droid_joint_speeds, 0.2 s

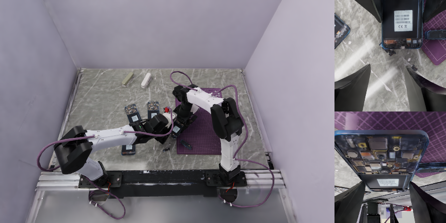R joints 30 117 86 -67 -10 72, 268 -76 54, -17 9 -98, -66 -75 4, 71. L joints -59 87 50 -13 -11 -12, 218 4 86, 50 -46 -73, -67 -74 0, 57. Camera -181 10 954, 52 -3 -85, -1 -100 3

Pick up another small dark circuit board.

[-0.55, -0.40, -0.55, -0.04, 0.15, -1.34, 0.65, 0.22, 0.90, 0.90, -0.32, -0.73, -0.96, 0.29]
